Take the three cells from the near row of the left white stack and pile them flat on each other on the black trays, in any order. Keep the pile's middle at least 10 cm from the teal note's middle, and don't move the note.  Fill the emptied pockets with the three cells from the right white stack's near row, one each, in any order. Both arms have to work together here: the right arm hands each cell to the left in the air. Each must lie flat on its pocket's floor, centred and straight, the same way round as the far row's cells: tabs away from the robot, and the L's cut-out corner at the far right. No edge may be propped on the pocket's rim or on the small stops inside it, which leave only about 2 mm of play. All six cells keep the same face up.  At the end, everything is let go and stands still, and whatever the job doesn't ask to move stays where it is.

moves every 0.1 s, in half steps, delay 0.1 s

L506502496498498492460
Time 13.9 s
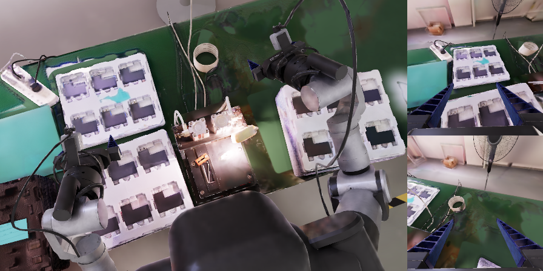C574 R541725380455557569583497556104e594705276 L420728311485558580598501518103e444723206

L512504491497498486460
L521502485497496474460e472494491
L527504479494494466474e461492488
L525508475492494466486
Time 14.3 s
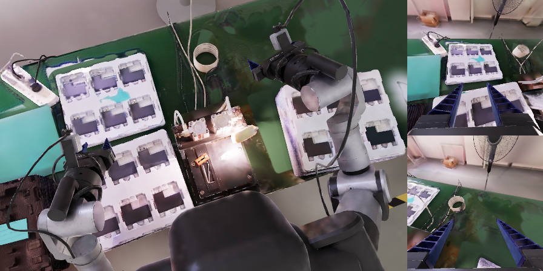C574 R541725380455557569583497556104e594705276 L424729309493562578597486520053e442722206

L529508477492494464500
L529506477490492466500e478494493
L529506479490490466500e467490488
L529510477487490469500
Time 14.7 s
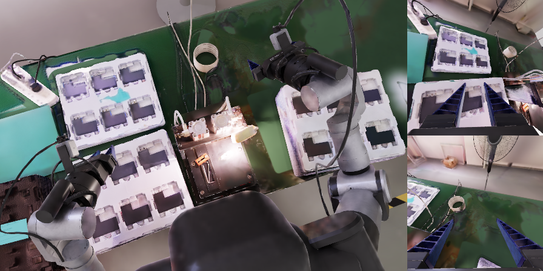C574 R541725380455557569583497556104e594705276 L430731304506567574589463527045e438721205

L531510475484490467500
L531506479486490467500e482494497
L529508479487488469500e475492487
L527512475483486473500
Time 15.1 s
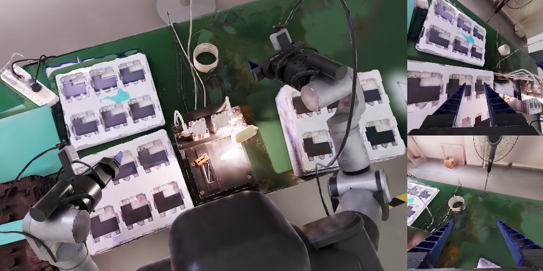C574 R541725380455557569583497556104e594705276 L437732299517571568575446538045e436721205

L533512474481484473500
L535508476481484473500e484494497
L535506476481484473500e474490493
L531510475479484477500
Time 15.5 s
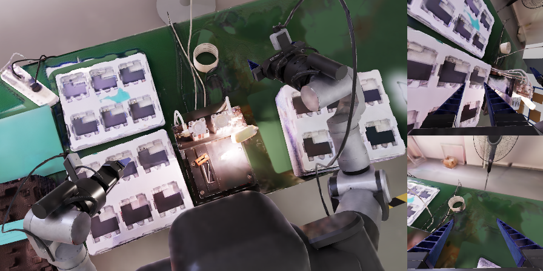C574 R541725380455557569583497556104e594705276 L444734294525576560557438554045e434720205

L535510474479484475500
L537506478479482479500e488496501
L533506478477478483500e476492497
L535508476477480485500
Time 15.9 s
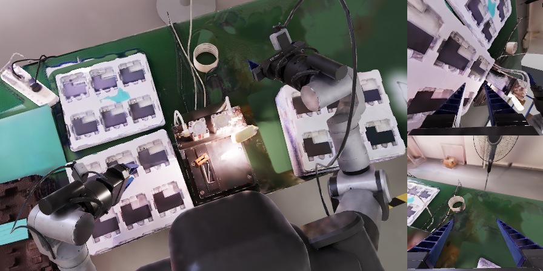C574 R541725380455557569583497556104e594705276 L452737288530581550534442574045e433719205

L537508474475480483500
L535506476475478485500e488496507
L535506478477478487500e472488501
L533508476478480491500
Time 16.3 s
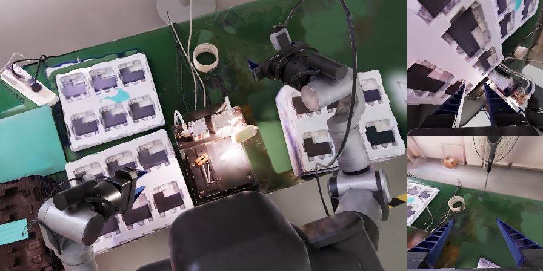C574 R541725380455557569583497556104e594705276 L458739284533585541516453587045e431719206

L535508476476478493500
L535506478476478495500e461480516
L533508476476478495500e461478518
L533508478478478497500
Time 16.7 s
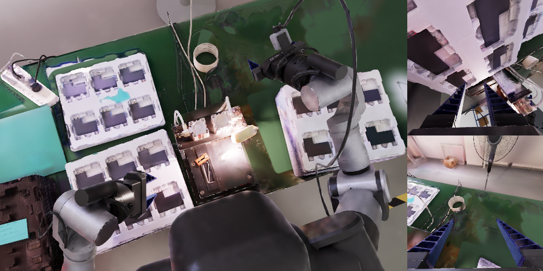C574 R541725380455557569583497556104e594705276 L466741278531591529495472596045e424715210

L533506478478478499500
L531506479478478501500e466474538
L527506481482480503500e468472538
L519504487488488503500
